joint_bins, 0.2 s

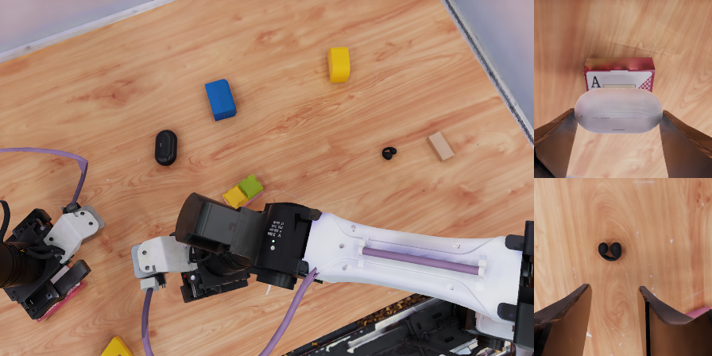R joints 53 104 73 -25 -19 -25, 230 58 79, 6 60 -79, 99 -11 -1, 41. L joints -2 101 72 -57 10 68, 315 295 64, 5 -18 -98, -94 -34 1, 68. Camera 157 -6 755, 24 -10 -96, -39 -92 0

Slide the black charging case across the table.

129 130 125 132 128 126 117 128 128 128 128 128 128 154
